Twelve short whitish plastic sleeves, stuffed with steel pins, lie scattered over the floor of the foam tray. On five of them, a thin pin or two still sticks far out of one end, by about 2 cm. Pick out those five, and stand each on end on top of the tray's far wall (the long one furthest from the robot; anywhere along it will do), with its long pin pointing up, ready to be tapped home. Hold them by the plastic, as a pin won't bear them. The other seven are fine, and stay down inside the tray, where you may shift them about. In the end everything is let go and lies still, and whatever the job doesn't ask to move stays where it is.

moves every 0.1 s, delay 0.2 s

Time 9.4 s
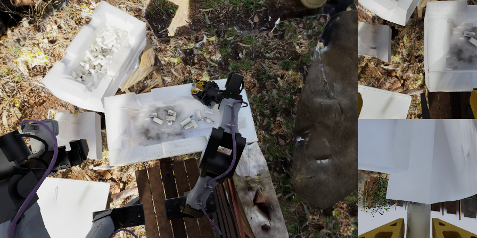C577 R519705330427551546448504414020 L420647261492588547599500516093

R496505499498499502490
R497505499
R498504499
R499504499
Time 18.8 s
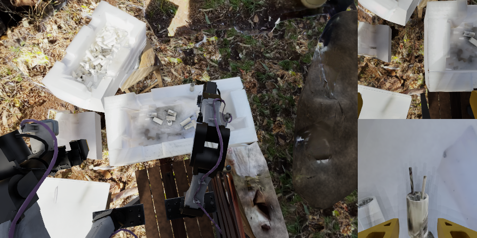C577 R537735302513599495465500407030 L420647261492588547599500516093

R501496502
R501496503
R501496503
R501496503
R501496503
R501496502
R501496502
R501498502
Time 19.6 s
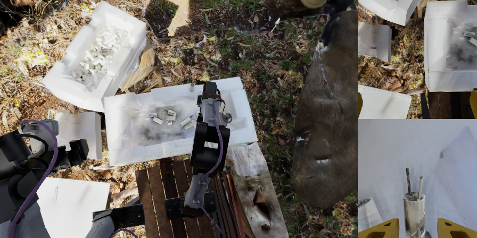C577 R537735301513599494465499407030 L420647261492588547599500516093

hold
hold
hold
R501505500
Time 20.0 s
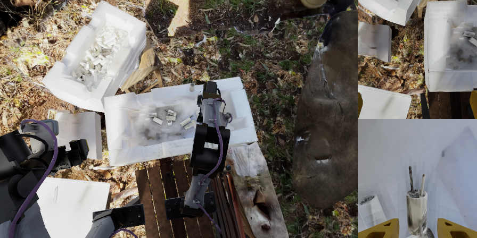C577 R537734302513599495465500407030 L420647261492588547599500516093

R501508500
R500511500
R501513501
R501515502
R501518503
R501518503
R501517503
